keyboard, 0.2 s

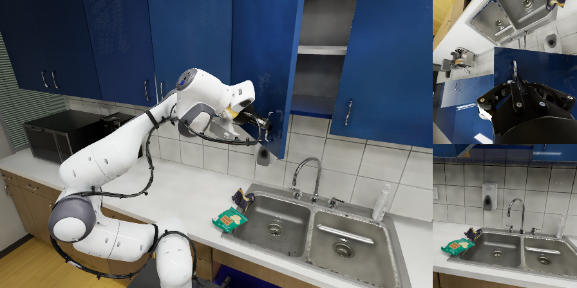R 172 291 780, 73 53 43, -51 0 86, 9. Camera 962, 0 41 91, 100 0 0

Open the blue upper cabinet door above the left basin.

> a44 s5 e2 x8
